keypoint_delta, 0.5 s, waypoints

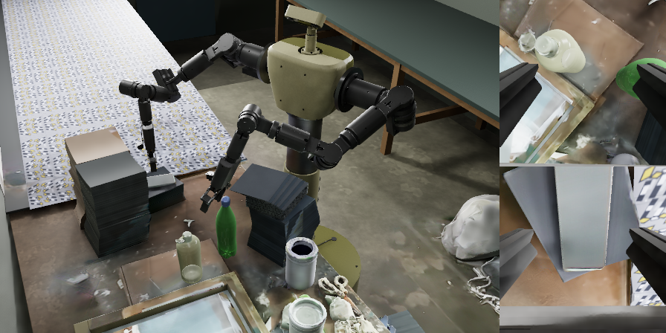R -404 1209 1778, 0 100 0, -27 0 96, 76. L -134 1095 1369, -37 93 1, 45 17 88, 75. Camera 1385, 0 56 83, 100 0 0

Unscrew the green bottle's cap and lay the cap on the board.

R502503501500501497498501506 L520489550584512466498512538
